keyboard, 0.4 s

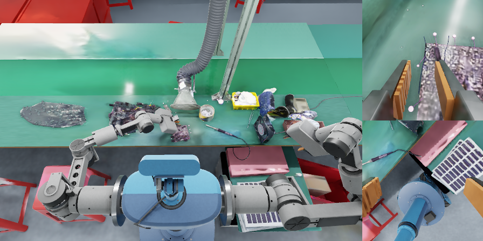R 459 785 354, -4 96 27, 72 22 -66, 68. L -15 1087 616, 62 74 27, 35 5 -94, 20. Camera 1128, 0 86 51, 100 0 0

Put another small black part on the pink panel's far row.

L> a29 r2 w31 i4 e18 j1
